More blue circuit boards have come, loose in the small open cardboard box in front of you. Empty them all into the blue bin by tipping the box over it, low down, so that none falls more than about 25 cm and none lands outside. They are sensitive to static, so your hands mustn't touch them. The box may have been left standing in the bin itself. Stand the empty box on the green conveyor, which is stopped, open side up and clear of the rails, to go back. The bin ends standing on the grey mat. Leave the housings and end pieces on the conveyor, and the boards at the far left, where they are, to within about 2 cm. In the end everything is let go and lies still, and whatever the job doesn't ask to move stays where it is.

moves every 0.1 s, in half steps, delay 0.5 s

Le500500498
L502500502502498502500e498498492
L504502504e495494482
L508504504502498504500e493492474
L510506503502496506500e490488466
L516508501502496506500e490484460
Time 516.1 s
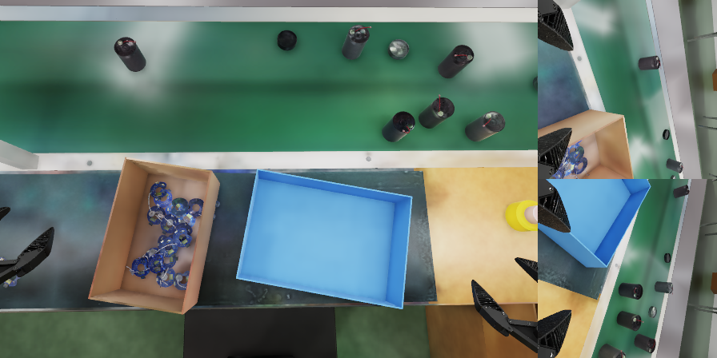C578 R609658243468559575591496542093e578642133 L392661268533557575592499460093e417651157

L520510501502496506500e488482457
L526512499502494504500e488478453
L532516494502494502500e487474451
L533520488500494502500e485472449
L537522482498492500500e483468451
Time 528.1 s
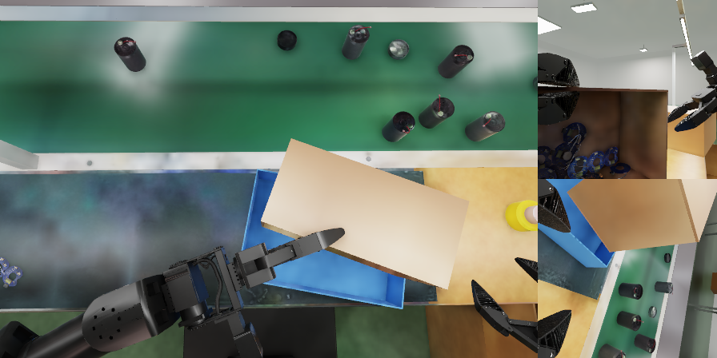C578 R609658243468559575591496542093e578642133 L534631255594494533503600509004e399640189

L493520476525500489497
L493518476525500489497
L493520476526498491497
L493520476526498491497
L491520476525500489497
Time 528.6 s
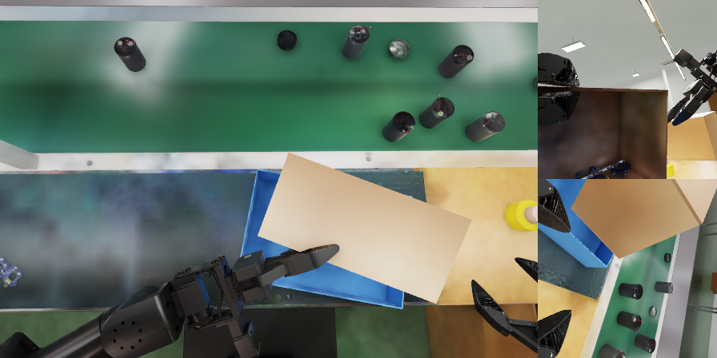C578 R609658243468559575591496542093e578642133 L533635249593479530511594532004e399641185

L491522478523500489497
L493524480524500491497
L495522480526498491497
L493522480528498491497
L493524478528500491497
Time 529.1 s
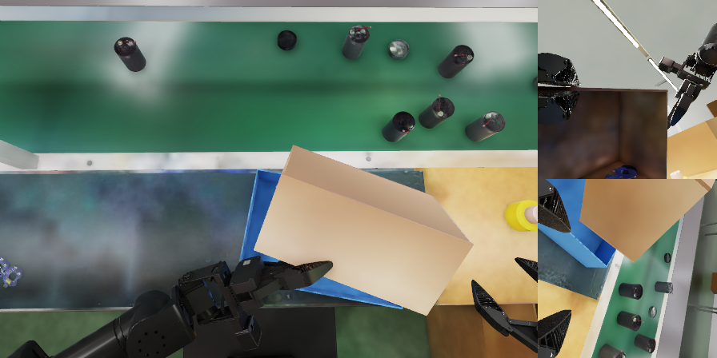C578 R609658243468559575591496542093e578642133 L530638242590462521521581556004e402644182

L497520488516498493497
L500514496508498496497
L498510492510500495497
L498510494508500498497
L500508496506498498497
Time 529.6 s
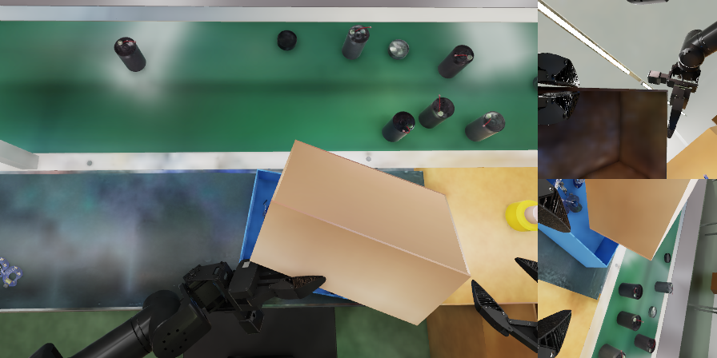C578 R609658243468559575591496542093e578642133 L528643236585449509528560575004e408647181

L502502502498498502497
L504498508488500505497
L505492514480500507497
L507488520474500509497
L505484520473500511497
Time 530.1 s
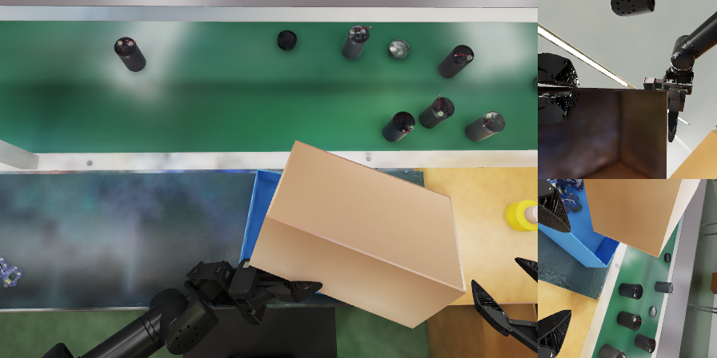C578 R609658243468559575591496542093e578642133 L528645235584446506529554579004e410649181

L505482522473500511497
L505482522472500509497
L505482522472500509497
L505482520473500511497
L505482522473500511497
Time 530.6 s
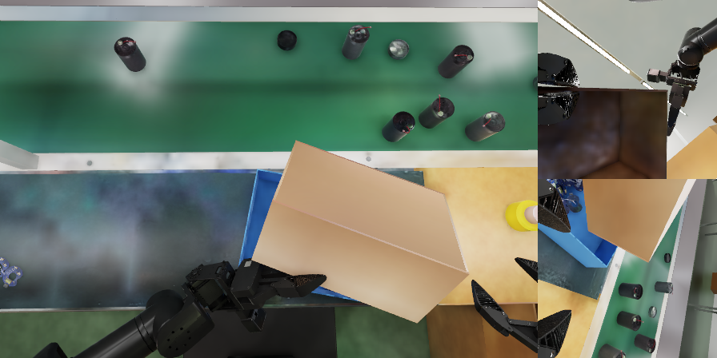C578 R609658243468559575591496542093e578642133 L530643239587454515525570567004e407647181

L503482522473500511497
L503482522473500511497
L505480520472500509497
L505480520474500509497
L505482522475500511497
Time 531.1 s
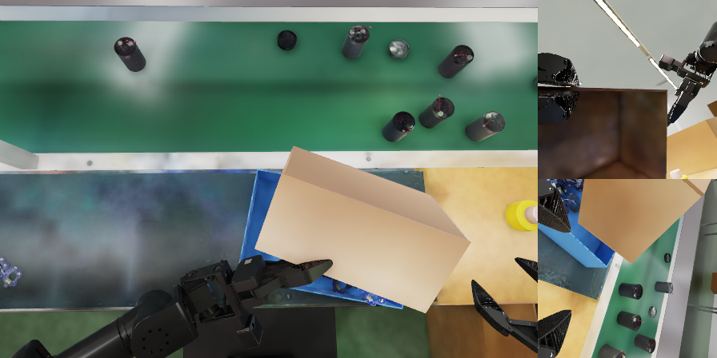C578 R609658243468559575591496542093e578642133 L532639245591469526517587546004e401643183

L505482522473500511497
L505480522472500509497
L505480522472500509497
L505480524472500509497
L505478522474500509497
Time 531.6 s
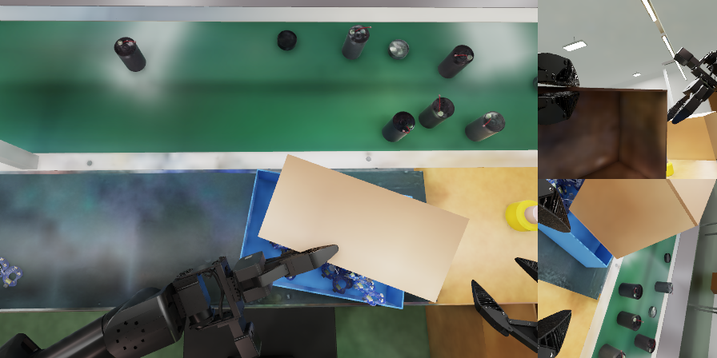C578 R609658243468559575591496542093e578642133 L533636252594486533507598521004e399641186

L505480522474500509497
L507480522472500509497
L507478524473500511497
L507476524474500509497
L507476524474500509497
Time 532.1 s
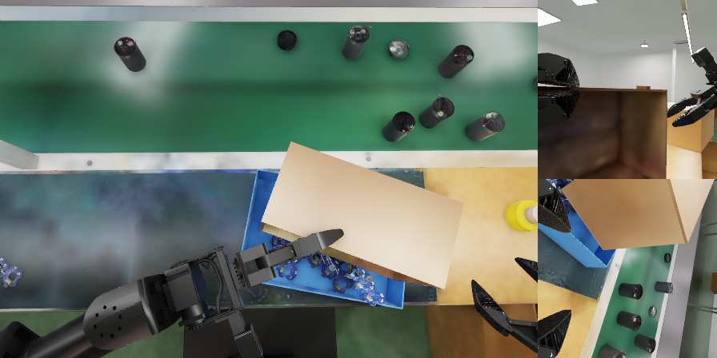C578 R609658243468559575591496542093e578642133 L535632257594505534497600494004e400640192

L507480522472500509497
L507478522472500509497
L507478522472500509497
L507478524474500509497
L507480524472500509497
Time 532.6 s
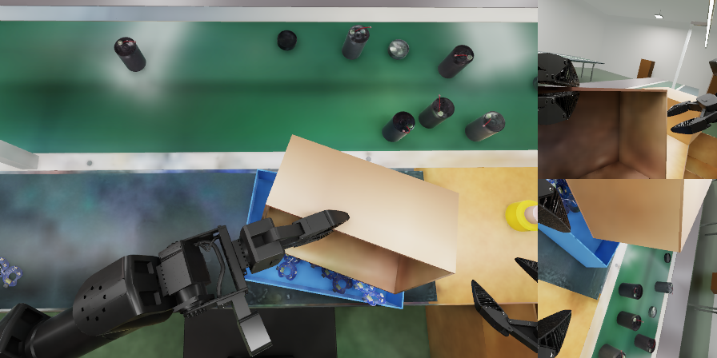C578 R609658243468559575591496542093e578642133 L536628264592525530487593465004e407640201

L507482526473500511497
L507480526473500511497
L505486518480500507497
L502492508494500502497
hold
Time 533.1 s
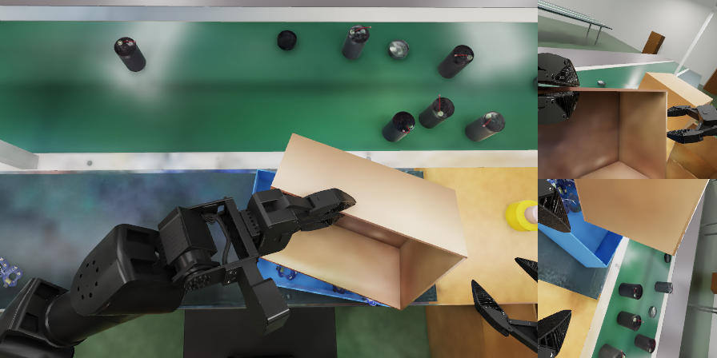C578 R609658243468559575591496542093e578642133 L538624269589540521478578442004e415638212

L498504500
L498506500
L498506500
L498504498
hold
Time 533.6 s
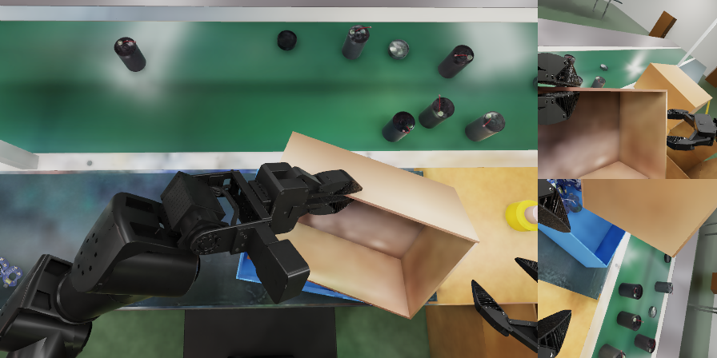C578 R609658243468559575591496542093e578642133 L539621272588545517476571434004e421635219

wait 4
L502500502e500500500
L504500504496500496497e498498502
L509500510494498494497e496494506
L509502518492496492497e493488510
L511502523489496491497e491484513
L510504534487492491497e491482514
L508504542483490489497e489478517
L505506550481486487497e487476517
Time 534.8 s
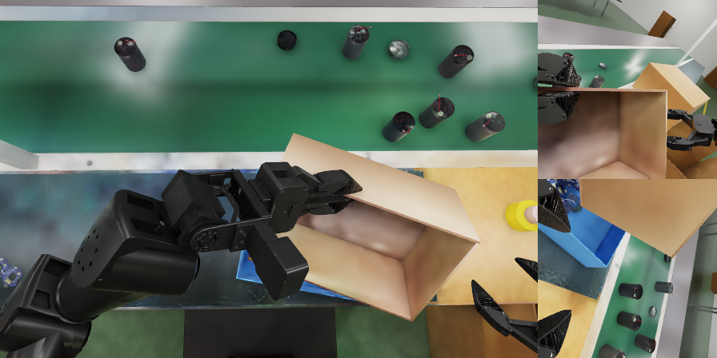C578 R609658243468559575591496542093e578642133 L540622272589544515477570432004e420634220

L497508562479480487497e485472517
L490512573477478487497e483470519
L480514585477474487497e483466519
L469518598475468487497e483466519
L455522606475462489497e481464517
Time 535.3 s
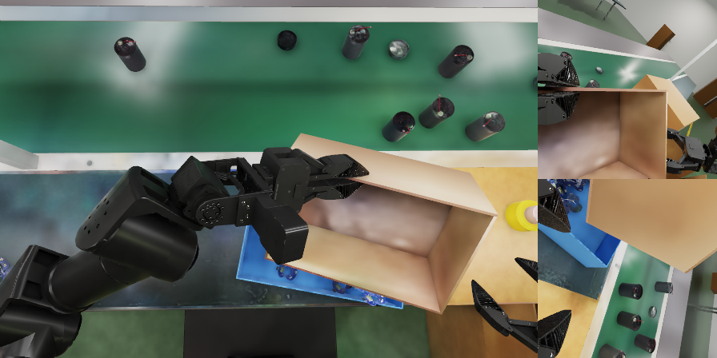C578 R609658243468559575591496542093e578642133 L543622282592534518493559420004e417629224

L440528615473458489497e481462517
L424530620474454491497e481460517
L406534625476450493497e481460515
L392534622476448495497e481458513
L376538617476446497497e481458511
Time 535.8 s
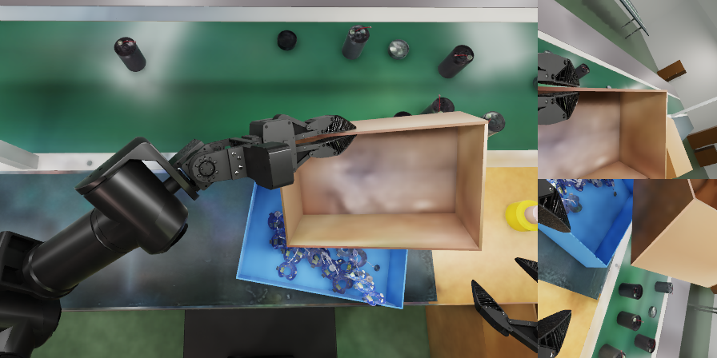C578 R609658243468559575591496542093e578642133 L537625302590528534521540411004e413622227

L363536607476446499497e482460509
L351536596476446499497e482462507
L346530584478444499497e482462505
L343528570480446501497e482462505
L347524554480450503497e484464503
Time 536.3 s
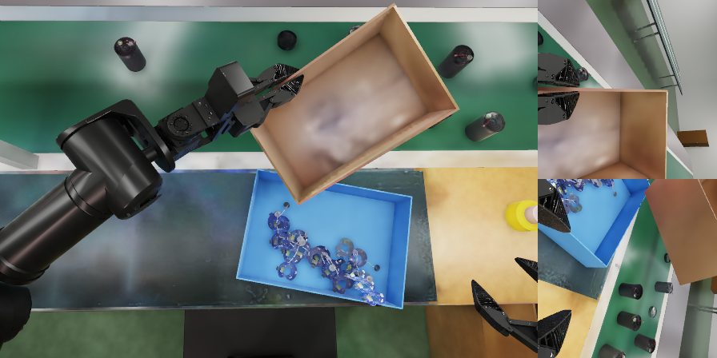C578 R609658243468559575591496542093e578642133 L509635335566536566566514426004e408611231

L350520540482452503497e484468501
L361514529484456503497e486470501
L373510519484462501497e488474499
L388506510486466501497e488476499
L404502505490470501497e490480499
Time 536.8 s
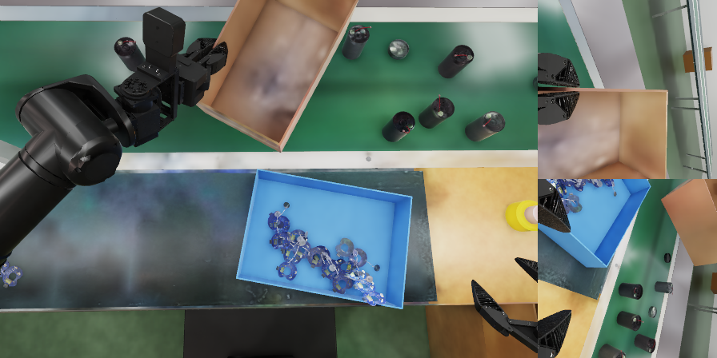C578 R609658243468559575591496542093e578642133 L474644352533550580592502461004e404603232

L426500502492478502497e492484498
L446498501494484500497e494488500
L468496502498490500497e496492500
L484494503e498496500
L494494504
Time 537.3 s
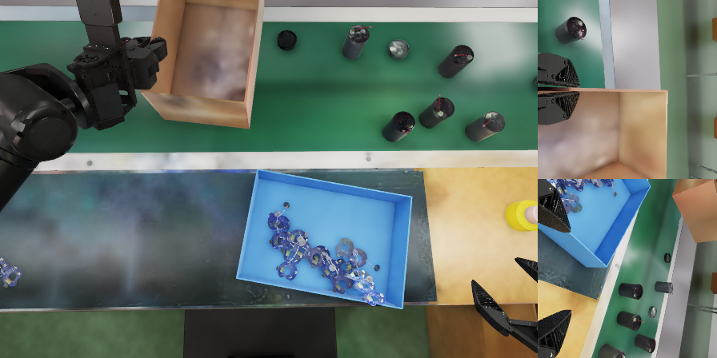C578 R609658243468559575591496542093e578642133 L444648355505562578600500493004e401597232

L496494504
L496494504
L496494504
L496494504
L498494502
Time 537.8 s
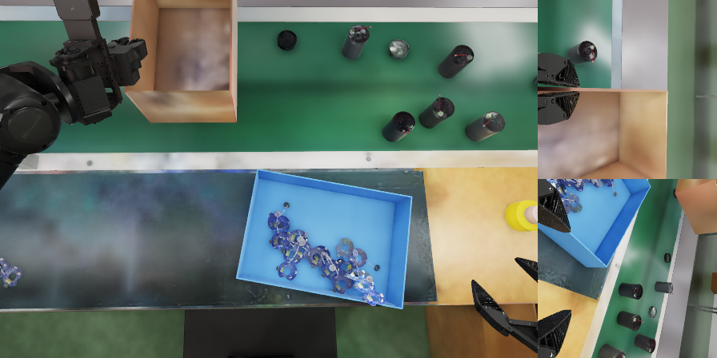C578 R609658243468559575591496542093e578642133 L437649354499565576600500501004e400595232

L498496502
hold
hold
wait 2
L500550506498498498497e512520503
L499662512e538564506
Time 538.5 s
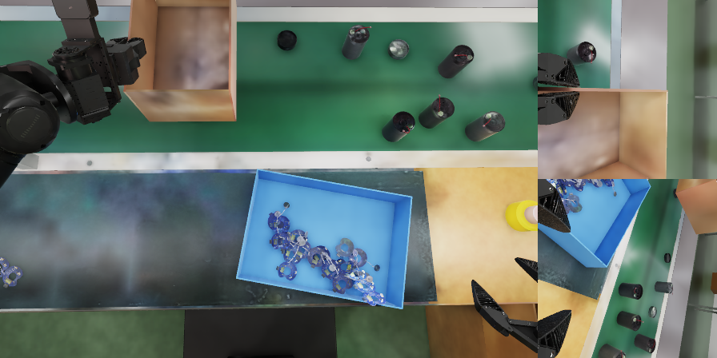C578 R609658243468559575591496542093e578642133 L436648355499564577600500501004e402598232

L502756494e556602501
L502740468492502504497e550592493
L503622472494502504497e526546493
L502526494
hold
L504504498
L504504498
L504504498
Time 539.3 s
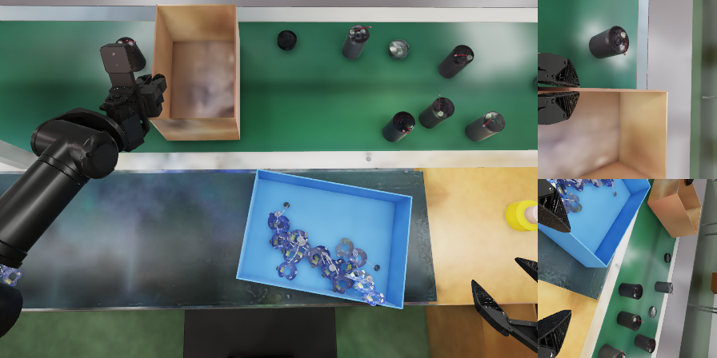C578 R609658243468559575591496542093e578642133 L436687355499564577600500501004e409611232

L502504498
L500504498
L500502498
hold
hold
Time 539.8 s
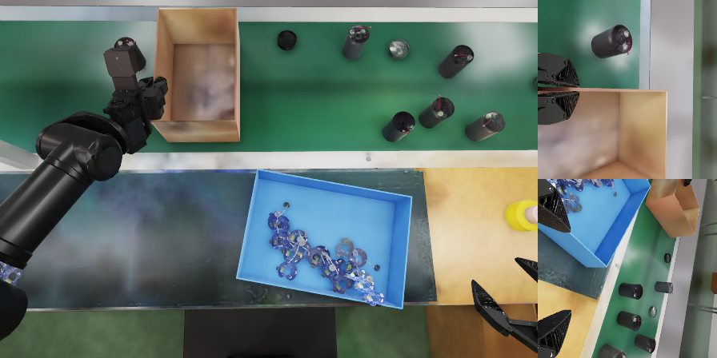C578 R609658243468559575591496542093e578642133 L436687355499564577600500501004e409612232

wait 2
L500502498500500500540
L500500498500500500540
L500488494500500500540
L496478492500500500525
L498470492500500500513
L500468492500500500505
L502470492
L500472492
L498472492
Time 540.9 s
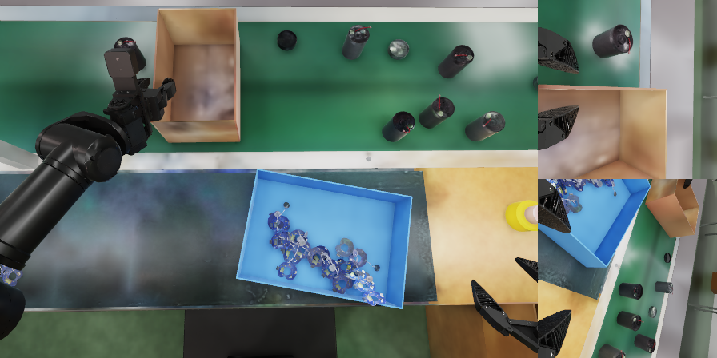C578 R609658243468559575591496542093e578642133 L437685353499564576600500501051e407611231

L498470492
L500470492
L500468492
L500470492
L498470494
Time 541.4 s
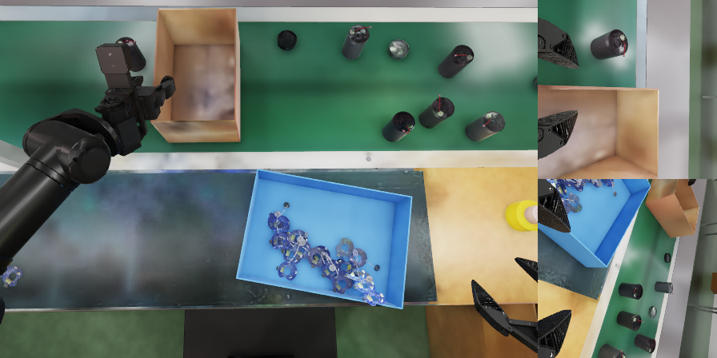C578 R609658243468559575591496542093e578642133 L437678351499565576600500501054e403608229

L500482496
L498492500
hold
hold
hold
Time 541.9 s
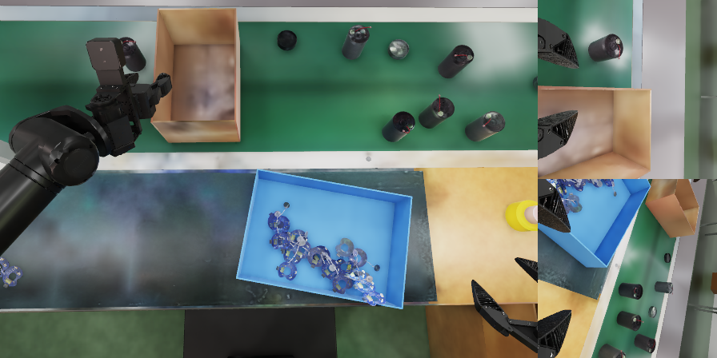C578 R609658243468559575591496542093e578642133 L437672349499565576600500501054e400606228

hold
hold
hold
hold
hold
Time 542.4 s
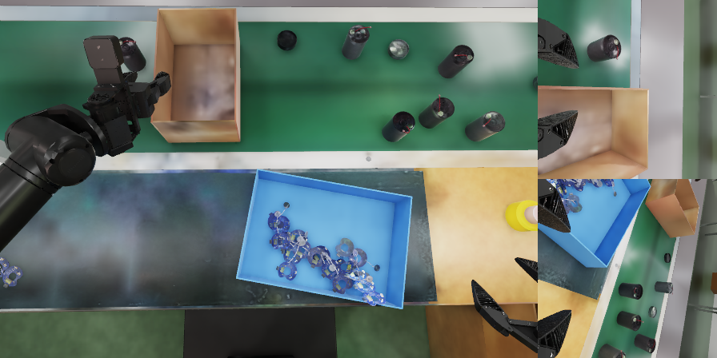C578 R609658243468559575591496542093e578642133 L437671349499564577600500501054e399605228

hold
hold
hold
hold
hold
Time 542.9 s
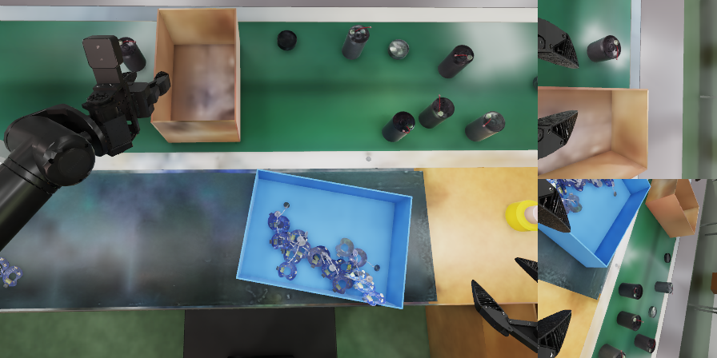C578 R609658243468559575591496542093e578642133 L437670349499564577600500501054e399605228

done
